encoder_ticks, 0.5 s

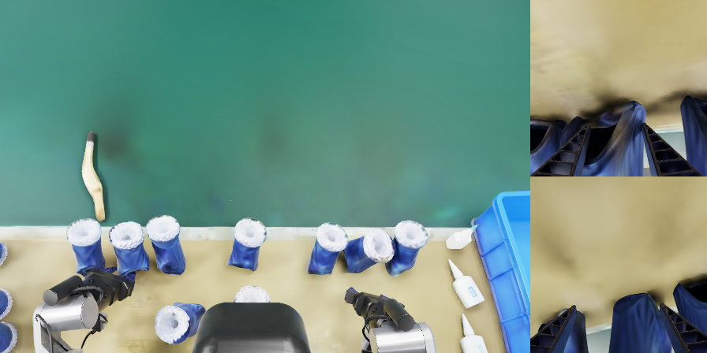R joints 22 -28 -12 -139 -31 75 112, 285 -330 50, 47 3 -88, 21 97 14, 83. L joints 8 22 21 -120 43 76 -66, 354 333 32, 52 -16 -84, 29 96 -1, 54. Camera 17 -31 1277, 45 -2 -89, -1 -100 2
2294,1735,1910,464,1693,2906,3317,83,2134,2300,2281,688,2542,2916,1293,54

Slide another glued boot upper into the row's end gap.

2294,1735,1910,464,1693,2906,3317,83,2111,2294,2271,700,2522,2919,1277,53
